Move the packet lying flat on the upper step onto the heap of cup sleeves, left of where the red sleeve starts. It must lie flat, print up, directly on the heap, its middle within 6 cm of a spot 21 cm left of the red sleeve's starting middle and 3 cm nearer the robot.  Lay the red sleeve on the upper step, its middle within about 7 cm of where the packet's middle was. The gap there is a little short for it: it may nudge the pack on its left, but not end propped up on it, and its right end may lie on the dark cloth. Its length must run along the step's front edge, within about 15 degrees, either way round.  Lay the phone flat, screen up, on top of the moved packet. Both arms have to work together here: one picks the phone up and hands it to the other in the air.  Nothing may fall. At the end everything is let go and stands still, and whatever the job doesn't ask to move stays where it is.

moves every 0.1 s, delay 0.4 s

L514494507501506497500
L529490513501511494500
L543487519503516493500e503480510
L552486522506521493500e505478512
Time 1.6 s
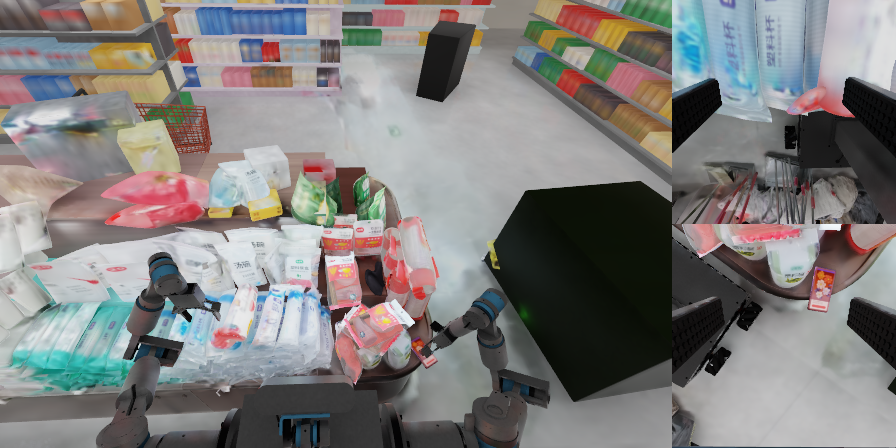C546 R586771362493598521578492562093e629746323 L385752376503600504600497503093e354723341

L559491521509525496500
L563497520511526500500
L564505517514527503500
L563511515516529506500
L564515514517529508500
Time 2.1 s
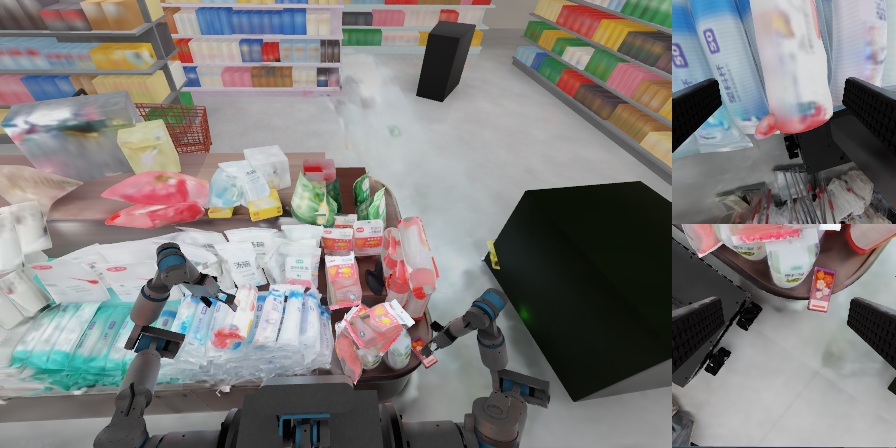C546 R586771362493598521578492562093e629746323 L408745387515598511594489467093e358717346

L564516513519528508500
L564519513519527508500e533516502
L562521513518526508500e534521499
L562525512519524509500
L561527512520522509500
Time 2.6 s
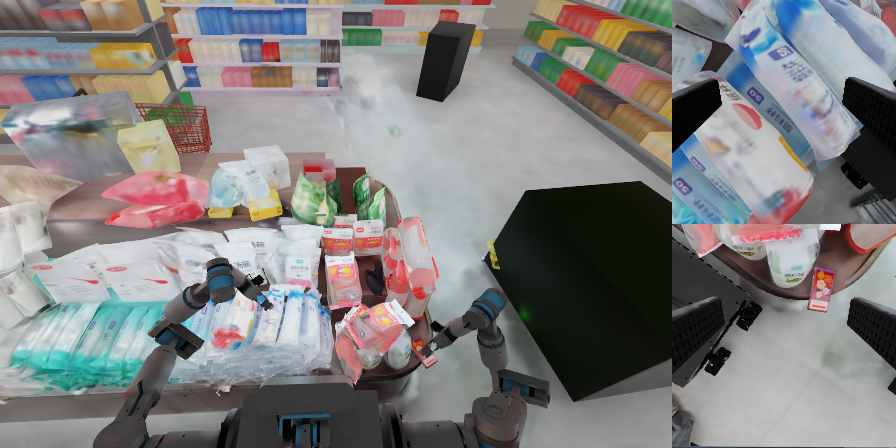C546 R586771362493598521578492562093e629746323 L438749397514594531567514427093e372717352

L559529512520519509500e547555475
L558531512521518509500e564588447
L558537508520514508500
L557538508521513508500
L557538508521513508500e534550428
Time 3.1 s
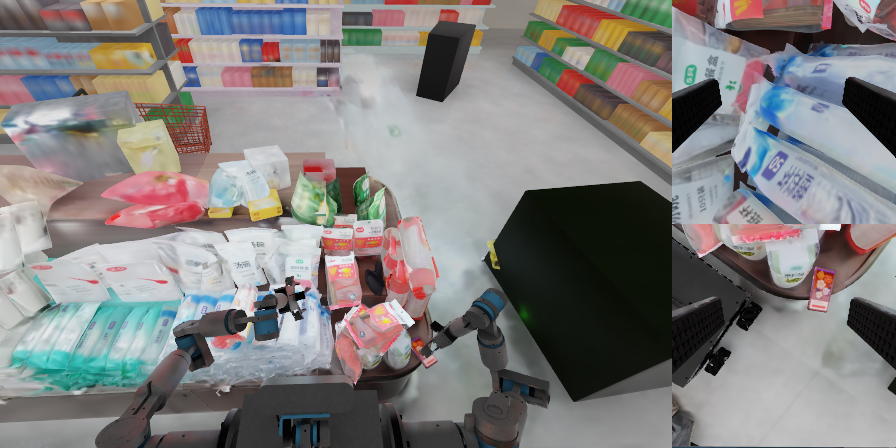C546 R586771362493598521578492562093e629746323 L474761408519578560517558420093e391731346

L556539508521512507500
L532525502511507504500
L508509496e505505489
L501502498e503502495
L502502498
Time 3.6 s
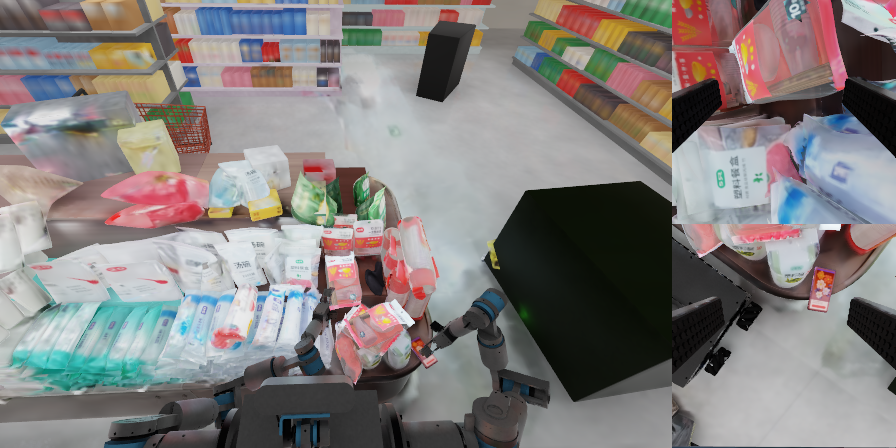C546 R586771362493598521578492562093e629746323 L504779416526552581487585450093e414762319

L502502498
L502502498
L501502499
hold
hold
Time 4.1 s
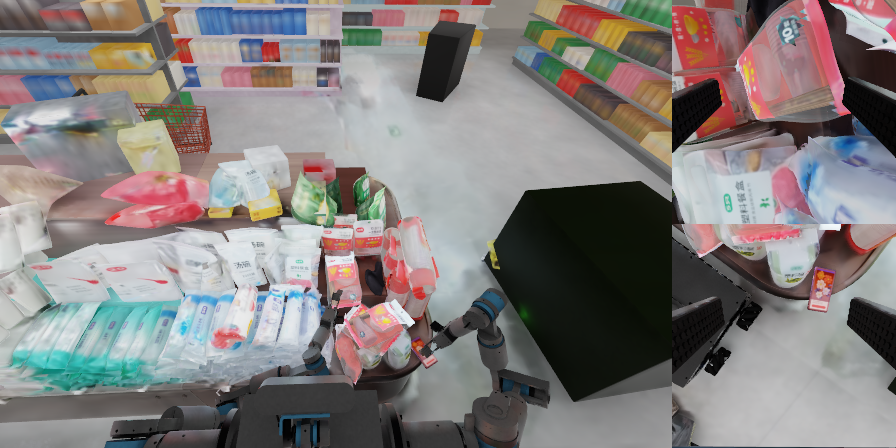C546 R586771362493598521578492562093e629746323 L506782415526551582484586451093e416765313

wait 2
L503511501
L505523503
L506526508
L507523512e510502489
L507519516e513500491
L508516518
L505509511
L501501503
hold
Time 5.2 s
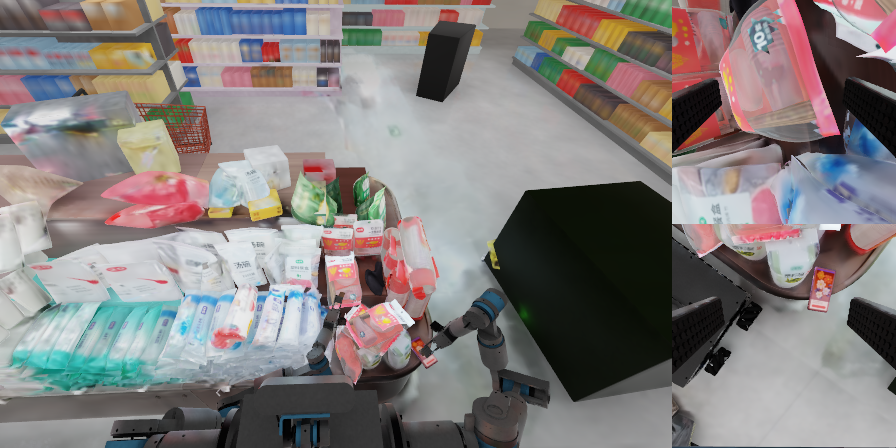C546 R586771362493598521578492562093e629746323 L509793419526551582484586451093e418766311

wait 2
L502505509501500500500
L504510518503500499500
L505508519505500499500
L505504517505500499500
L506502516506501498500
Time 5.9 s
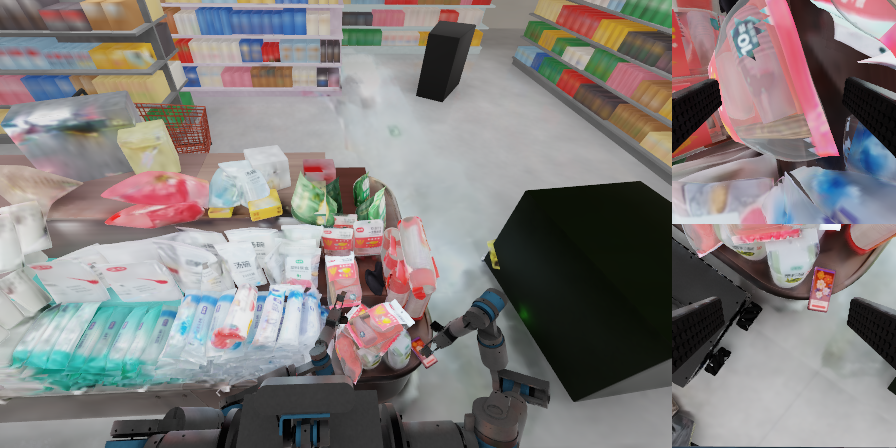C546 R586771362493598521578492562093e629746323 L511798424526551582485586451093e420764312

L506502516507501498500e505498500
L501493508508500498500e500504494
L496484500509500498500
L496491498505500499460
L498499499501500500460
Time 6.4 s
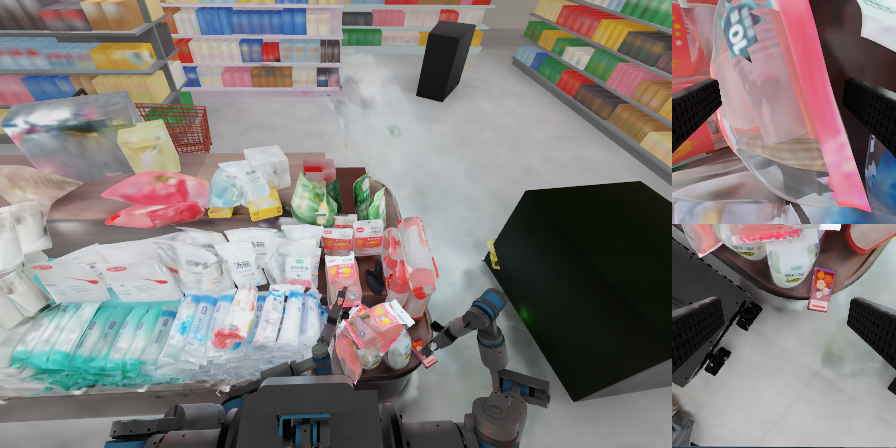C546 R586771362493598521578492562093e629746323 L513800434528541587488591461093e420763314

L500500500500500500460
L500501500500500500460
L500500500500500500460
L500500500500500500460
hold
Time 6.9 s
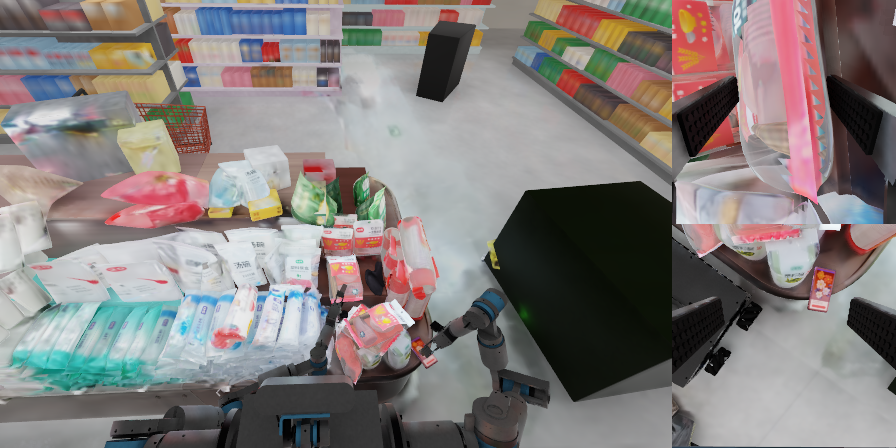C546 R586771362493598521578492562093e629746323 L512796434529533590489594468070e419764313

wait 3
L500490496502502499490
L499481491504503498490
L498475489505504498460
L498473488506505499460
L498471488506505499460e486511484
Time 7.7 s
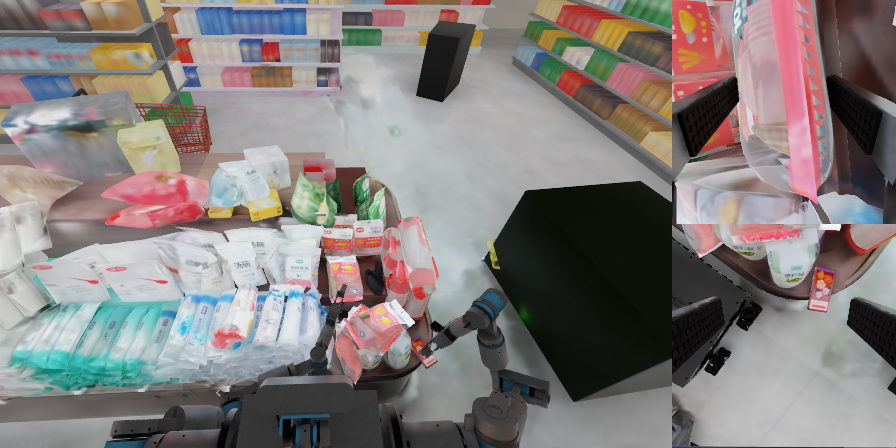C546 R586771362493598521578492562093e629746323 L512794434530532590490595469068e417765312

L498471488506505498460e488511481
L499484492503503498460
L499498498
hold
hold
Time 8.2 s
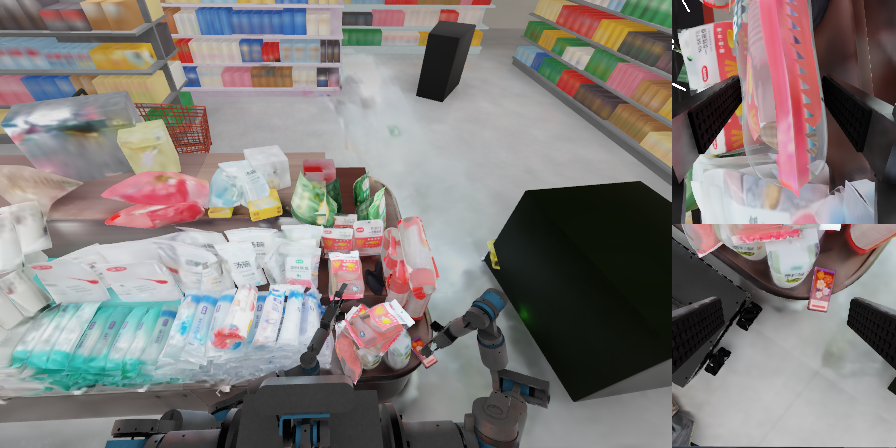C546 R586771362493598521578492562093e629746323 L512780427539522590493598479064e411769308

hold
L497484496497503502490
L494469491492506503490
L491457487488507502490
L489451485486509503490e494482535
L484447484486511503490e492475542
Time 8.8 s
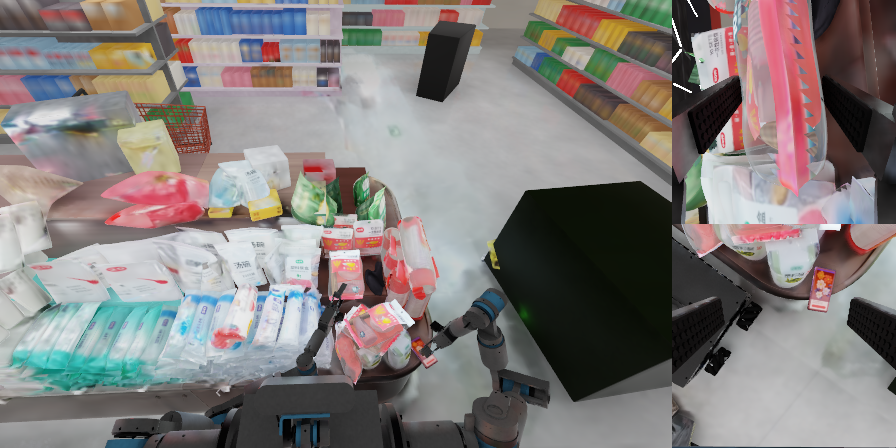C546 R586771362493598521578492562093e629746323 L510777426540524588489597478064e408769309

L480446482486512502490
L470450482488515500490
L463454480490517499490
L453463484494517497490
L449471483496519495490e431479510
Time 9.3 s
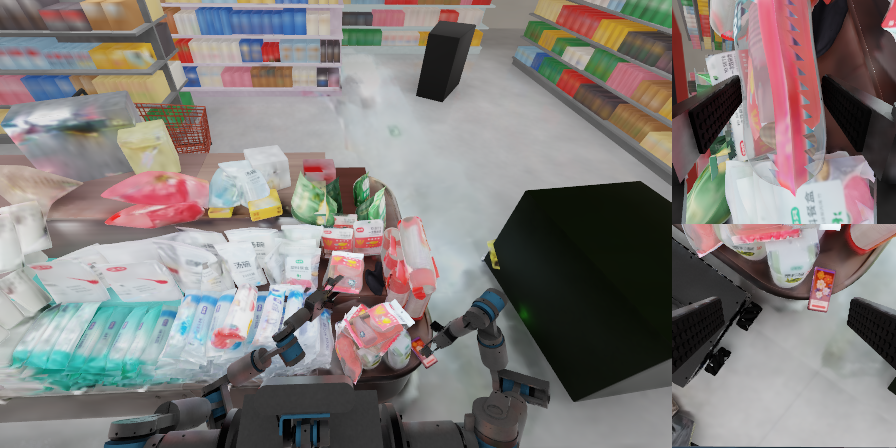C546 R586771362493598521578492562093e629746323 L505753418552544573480589460064e401762322

L445479483497517495490e427481499
L443479485498516494490
L442486485498513495490
L442487485499510495490
L441492485501507495490
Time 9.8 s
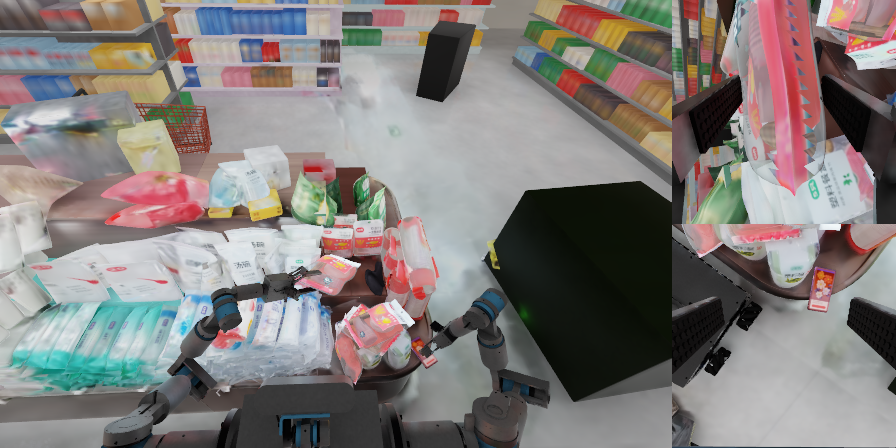C546 R586771362493598521578492562093e629746323 L479732406576548543470585458063e373748333

L439493485501504495490
L440500485501501496490
L440502486502498497490
L441504484502497497490
L441504484503496497490
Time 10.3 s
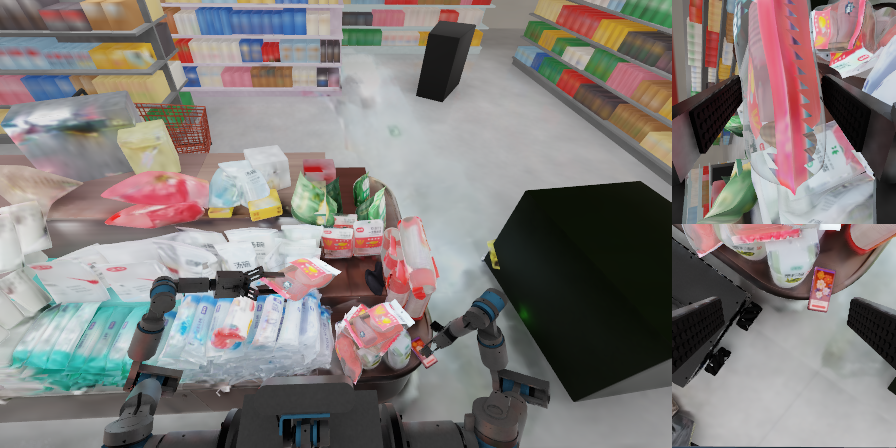C546 R586771362493598521578492562093e629746323 L447726397587541528470589464063e349745321

L441505485503495497490e495514465
L439505486503495497490e499513470
L440504485503496497490
L442505485502496497490
L442507484503494496490
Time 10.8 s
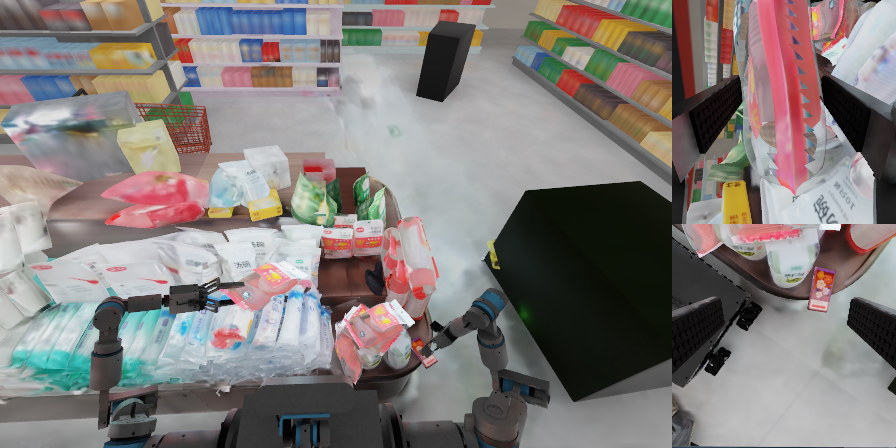C546 R586771362493598521578492562093e629746323 L414727388587534536477592468063e339750301

L442510482504493496490
L445519481504491497490e515516478
L448524480505488497490e522521477
L454530478506486497490
L456536477506485498490
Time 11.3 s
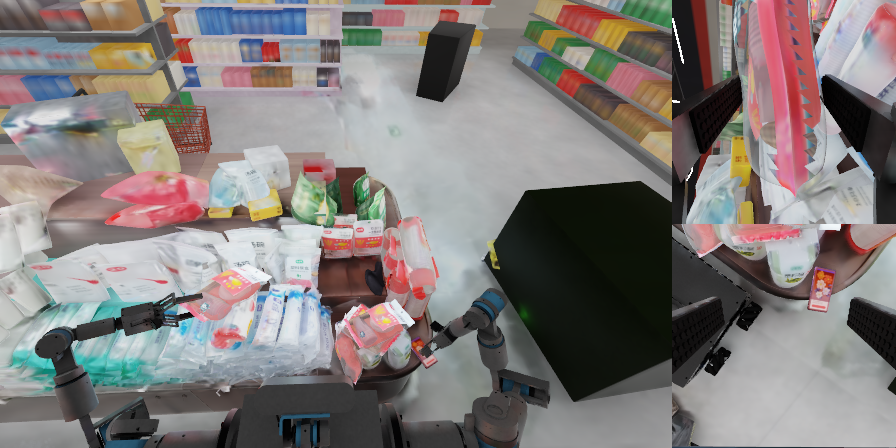C546 R586771362493598521578492562093e629746323 L383731378585526547486595473063e341755286

L462536479505486498490
L468533482504487497490
L478531488502492498490e522510493
L486530493501496499490e514506502
L492524497
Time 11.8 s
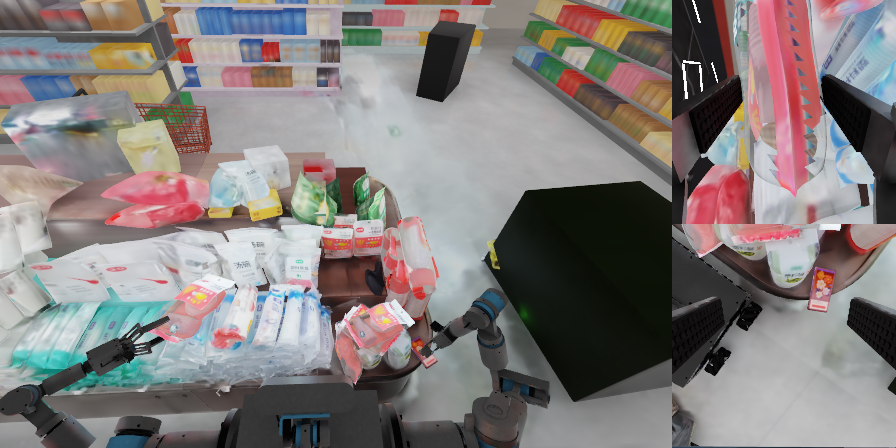C546 R586771362493598521578492562093e629746323 L358747367571517569494598482063e353765273

L496519498
L498515499
L500514500e505502508
L500507500e504502508
hold
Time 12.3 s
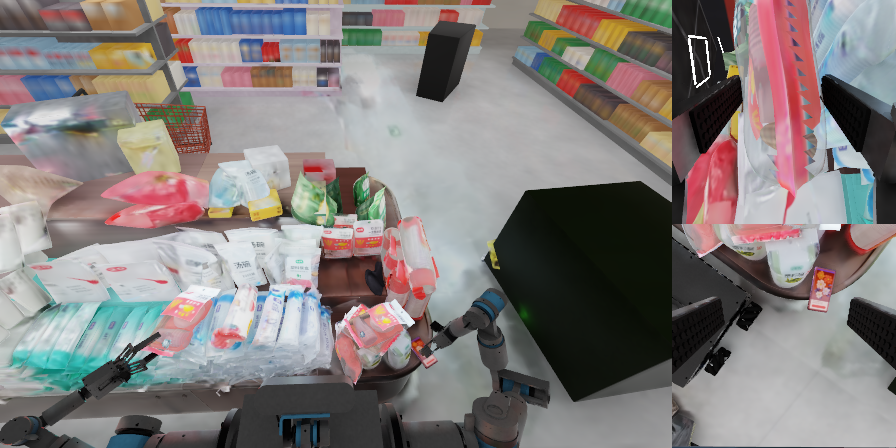C546 R586771362493598521578492562093e629746323 L350761363564514575498599484063e361769270

hold
hold
L500500500500500500524
L500500500500500500524
L500500500500500500520
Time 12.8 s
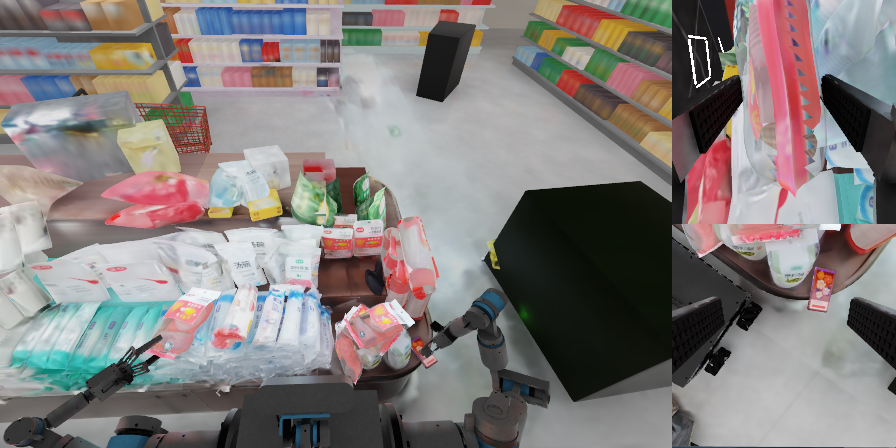C546 R586771362493598521578492562093e629746323 L350764363565513575498599485063e362769271

L500500500500500500505
hold
hold
hold
L493499492
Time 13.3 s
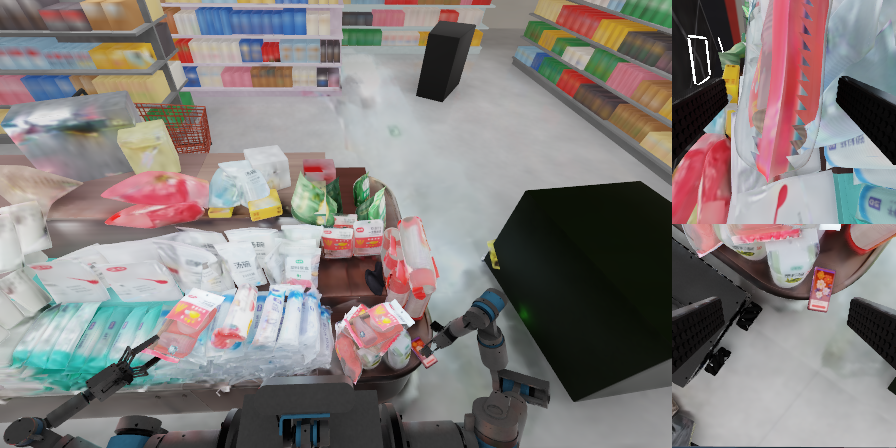C546 R586771362493598521578492562093e629746323 L350764363565513575498599484085e362769271

L485498484
L482497480500500501508
L482495479500500501508
L479492476500500500506e484492502
L475489474e481490504
